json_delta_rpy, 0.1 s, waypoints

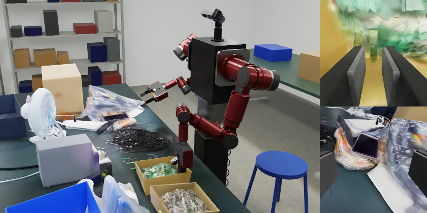R 286 -440 136, 92 -2 -39, 10 -95 29, 78. L 374 405 54, 0 0 -100, -9 -100 0, 17. Camera 945 1676 884, -32 -88 -34, -94 34 0

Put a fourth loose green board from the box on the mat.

{"left": {"position": {"x": 0.2, "y": 0.5, "z": -10.2}, "rotation": {"roll": 0.0, "pitch": -0.7, "yaw": -0.4}}}
